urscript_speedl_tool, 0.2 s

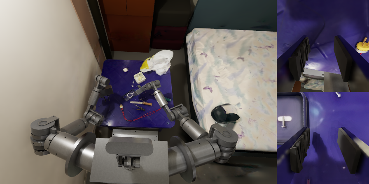R 19 1365 609, -26 93 27, 79 4 61, 34. L -298 1295 479, 10 95 -30, 95 0 31, 30. Camera 1398, 1 92 40, 100 -1 0

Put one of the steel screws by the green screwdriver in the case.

speedl(in_tool([-0.099, 0.356, -0.056, -0.12, -0.34, -0.19]), a=5) # right
rq_move(165) # right
speedl(in_tool([0.000, 0.000, 0.000, 0.00, 0.00, 0.00]), a=5) # left
rq_move(174) # left
